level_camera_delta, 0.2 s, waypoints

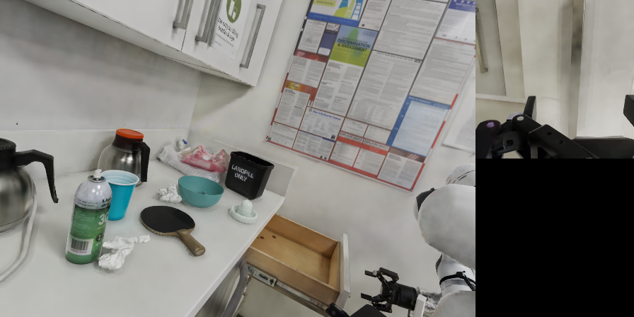R 635 517 833, -88 22 42, -20 -98 9, 88. Camera 407, 7 22 97, 96 -28 0

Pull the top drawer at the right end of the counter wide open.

R511497494500497501500
